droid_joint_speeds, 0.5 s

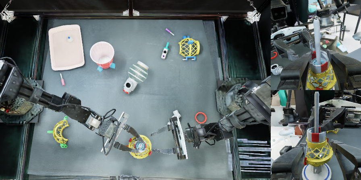R joints 38 18 58 29 -84 -8, -179 -82 135, -18 98 8, 98 18 1, 43. L joints -16 17 36 17 -49 -10, -191 -32 158, -48 -87 -9, -88 48 0, 24. Camera -207 -15 934, 27 -1 -96, 0 -100 1

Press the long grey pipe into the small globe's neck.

[0.00, 0.00, 0.00, 0.00, 0.00, 0.00, 0.28, 0.03, -0.09, 0.14, 0.03, -0.06, 0.00, 0.59]
